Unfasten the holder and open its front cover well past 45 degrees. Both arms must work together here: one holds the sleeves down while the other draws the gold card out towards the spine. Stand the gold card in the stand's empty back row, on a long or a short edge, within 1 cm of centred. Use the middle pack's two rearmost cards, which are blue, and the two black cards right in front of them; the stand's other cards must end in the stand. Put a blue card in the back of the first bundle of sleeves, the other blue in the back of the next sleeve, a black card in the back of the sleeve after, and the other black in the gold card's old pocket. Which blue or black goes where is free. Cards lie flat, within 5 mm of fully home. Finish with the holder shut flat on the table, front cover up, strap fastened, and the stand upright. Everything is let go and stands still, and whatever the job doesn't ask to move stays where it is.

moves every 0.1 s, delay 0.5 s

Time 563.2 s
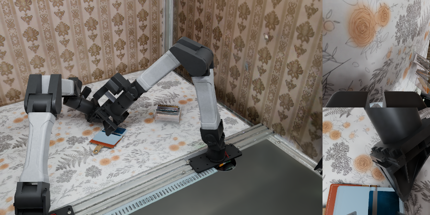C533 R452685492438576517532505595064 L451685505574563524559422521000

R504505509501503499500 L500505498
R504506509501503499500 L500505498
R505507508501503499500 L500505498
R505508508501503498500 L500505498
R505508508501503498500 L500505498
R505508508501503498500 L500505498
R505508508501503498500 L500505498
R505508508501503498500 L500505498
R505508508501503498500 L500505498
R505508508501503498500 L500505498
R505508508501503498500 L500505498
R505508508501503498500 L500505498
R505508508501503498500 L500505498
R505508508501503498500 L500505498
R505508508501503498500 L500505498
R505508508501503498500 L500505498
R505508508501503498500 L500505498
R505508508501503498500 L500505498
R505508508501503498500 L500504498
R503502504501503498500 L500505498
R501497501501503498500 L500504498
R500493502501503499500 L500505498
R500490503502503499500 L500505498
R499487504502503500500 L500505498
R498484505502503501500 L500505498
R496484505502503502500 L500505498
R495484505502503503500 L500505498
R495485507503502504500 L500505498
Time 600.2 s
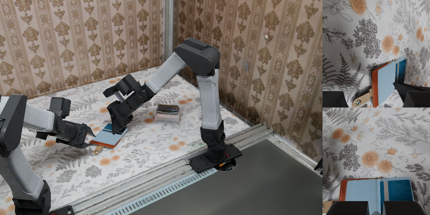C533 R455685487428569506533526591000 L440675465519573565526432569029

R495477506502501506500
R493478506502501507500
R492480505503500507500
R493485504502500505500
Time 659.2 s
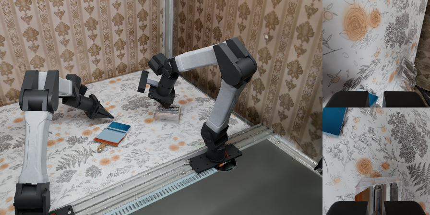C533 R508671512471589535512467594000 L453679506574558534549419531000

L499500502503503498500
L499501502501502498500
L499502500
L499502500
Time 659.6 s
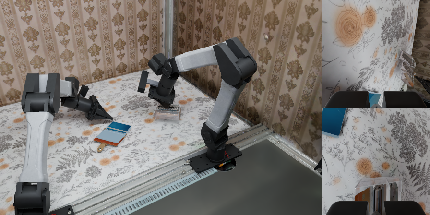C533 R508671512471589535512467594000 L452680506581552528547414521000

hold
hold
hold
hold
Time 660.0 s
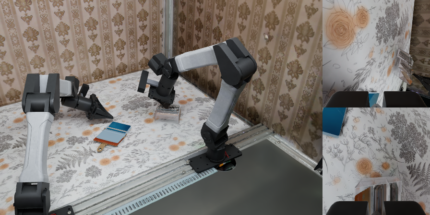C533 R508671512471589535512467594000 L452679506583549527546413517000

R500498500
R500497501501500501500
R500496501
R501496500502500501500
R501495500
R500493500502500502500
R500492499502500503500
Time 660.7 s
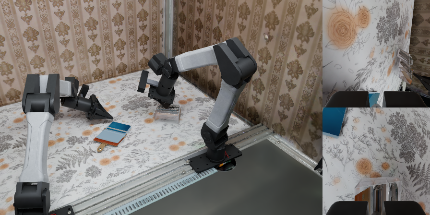C533 R508671512471589535512467594000 L452680506583549527546413517000

R500491499503500503500
R501490499506500501520
R502490499508500499520
R504491499510501497513
R507493498511501495500
R509499496510502495500
R512506494508502495500
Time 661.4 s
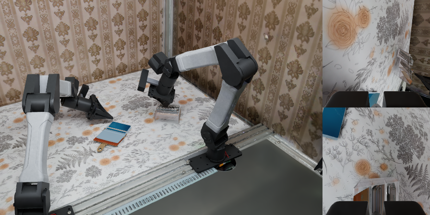C533 R507669513470588537513466593003 L452680506583549527546413517000

R513510492507502495500
R512511492506502495500
R511510492506502495500
R511510492507502496500
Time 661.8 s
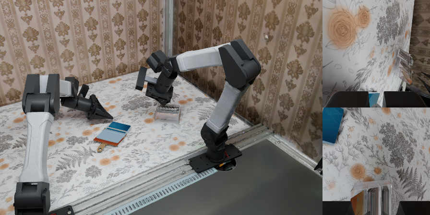C533 R505665514469584545512457589019 L452680506583549527546413517000

R512510493505502496500
R513509495503502496500
R512508497501502497500
R510508497501502497500
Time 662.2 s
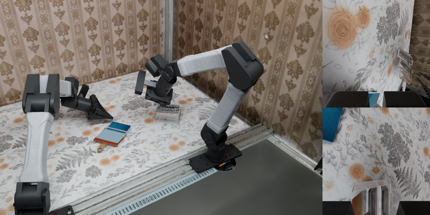C533 R505666513470581551511450586019 L452680506583549527546413517000

R510508497
R511509496500501497500
R511509495499501497500
R511509495499501497500
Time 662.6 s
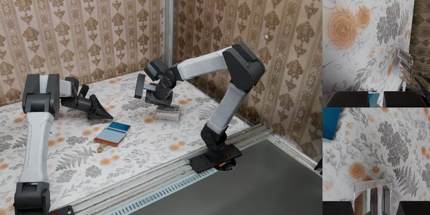C533 R505667512471579555511446584019 L452680506583549527546413517000

R510509495499501497500
R508506496
R505502498
R503500499
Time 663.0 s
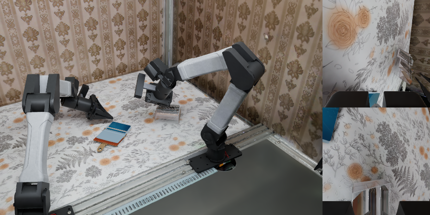C533 R505667513471578556512445583019 L452680506583549527546413517000

R502500499
hold
hold
hold
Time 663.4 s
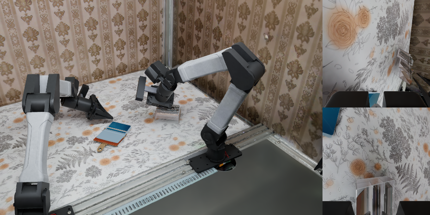C533 R507669512474579555511446583019 L452680506583549527546413517000

R501502500
R501502501
R500503502
R499503503
R498503504
R498504504
R499504504
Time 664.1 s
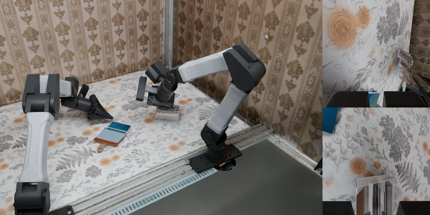C533 R508669511474579555511446583019 L452680506583549527546413517000

R500505504
R500505505
R499505505
R499506505
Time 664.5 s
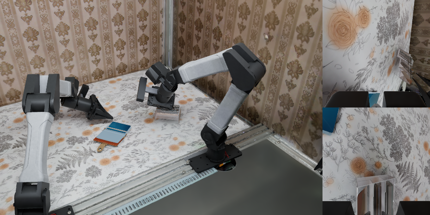C533 R508670511474579556512445583019 L452680506583549527546413517000

R500507505
R500507504
R499507502
R498506503497498499500
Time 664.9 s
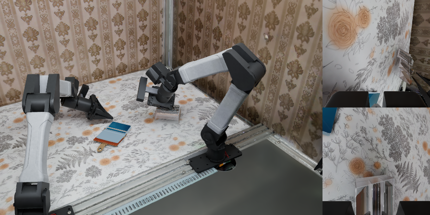C533 R508670512474578556512445583019 L452680506583549527546413517000

R498506503495498500500
R498504504494498500500
R497500504494498501500
R494497505494498502500
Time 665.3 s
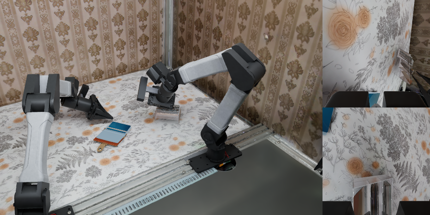C533 R508670513474578557513444582019 L452680506583549527546413517000

R491493507495498503500
R490492508495498504500
R490492508495498504500
R491492508495498504500
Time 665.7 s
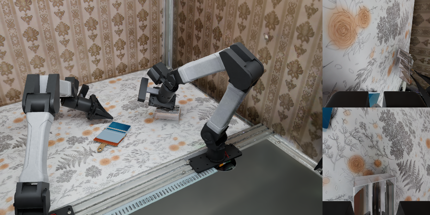C533 R510673513475581554512448584019 L452680506583549527546413517000

R491493508495497504500
R491493508495497504500
R491493508495497503500
R490492508495498503500
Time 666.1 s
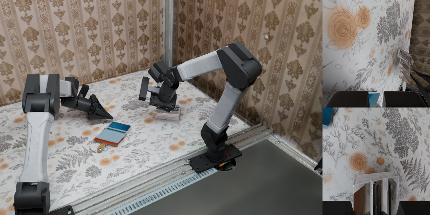C533 R510673513476584549512453587019 L452680506583549527546413517000

R490492509495498504500
R491492509497498504500
R491492508499498504500
R491492506500498503500
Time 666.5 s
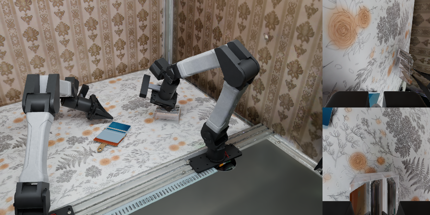C533 R511673514475587543513459590019 L452680506583549527546413517000

R492492506
R492492507
R493492507
R494493506
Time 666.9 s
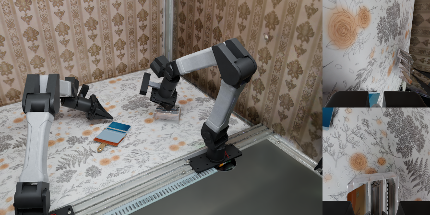C533 R511673515474588539513463592019 L452680506583549527546413517000

R497496503
R498499501
hold
hold
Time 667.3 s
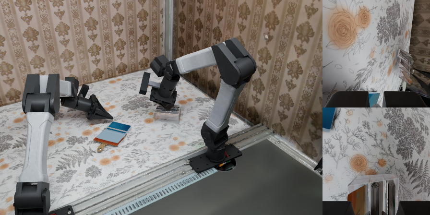C533 R510673515473588538513464592019 L452680506583549527546413517000

hold
hold
R501500501
R501501501
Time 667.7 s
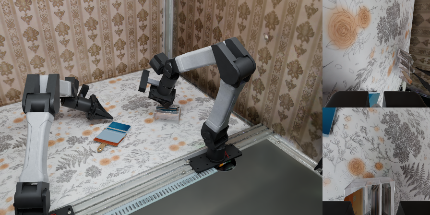C533 R508671516471588538513464592019 L452680506583549527546413517000

R501502501
R500503501
R500503501
R500503502
R500503502
R500504502
R500503502
R500503501
R500503500
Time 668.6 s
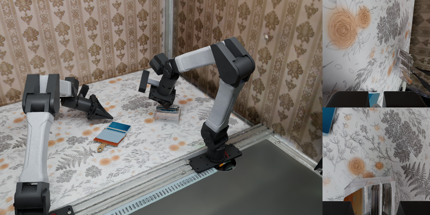C533 R509672516472588538513464593019 L452680506583549527546413517000

R500503500
R500503500
R501503499
R501504498
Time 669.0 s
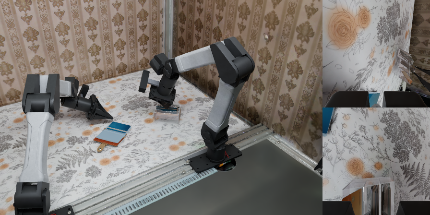C533 R509672517472588538513464592019 L452680506583549527546413517000

R502504498499500499495
R502504498499500499495
R502504497
R502503498
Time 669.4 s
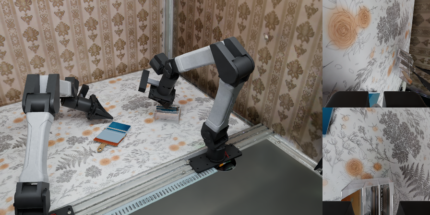C533 R508672517471587539513463592019 L452680506583549527546413517000

R502503498
R502502498
R502501499500500499495
R501501499500500500495
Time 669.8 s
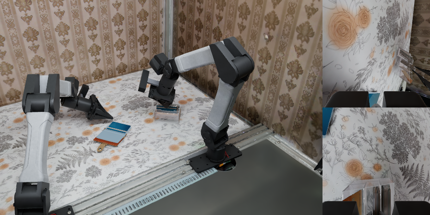C533 R508672518471587539513463592013 L452680506583549527546413517000

R501501499500500500495
R501501499500500500495
R501501499500500500495
R501501499500500500495
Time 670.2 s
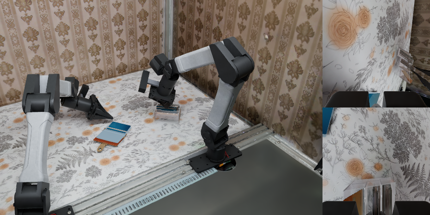C533 R508672517471588538513464592013 L452680506583549527546413517000

R501501499500500500507
hold
hold
hold
